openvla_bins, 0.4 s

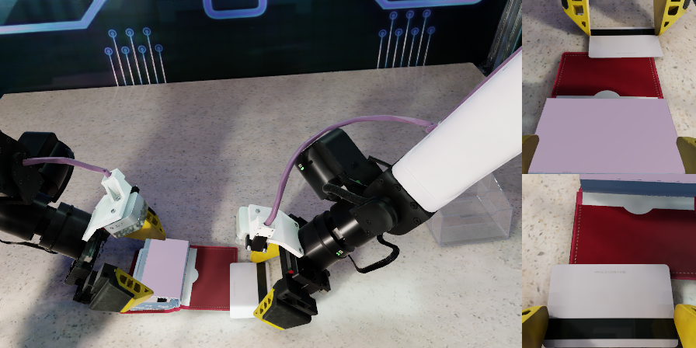R 0 144 568, -70 57 43, -7 -65 76, 84. L -145 118 569, 82 44 37, 1 64 -77, 91. Camera 495, -4 -75 -66

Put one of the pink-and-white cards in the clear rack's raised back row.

128 121 122 129 127 129 216 128 128 128 128 128 128 234
